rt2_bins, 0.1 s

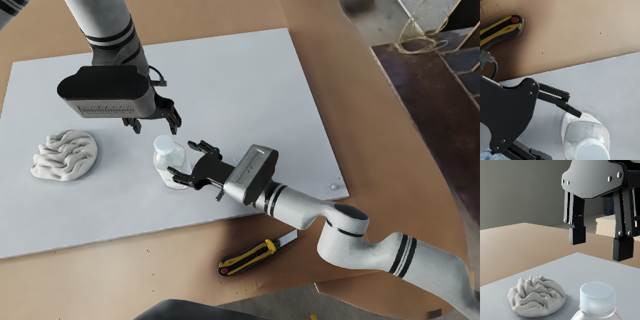R 372 173 182, 35 90 -25, 93 -36 -1, 62. L 391 220 260, 0 0 -100, -14 99 0, 61. Camera 128 17 708, 44 8 -89, 17 -99 0

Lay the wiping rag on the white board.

0 127 116 129 128 128 128 0 128 128 128 128 128 128 4
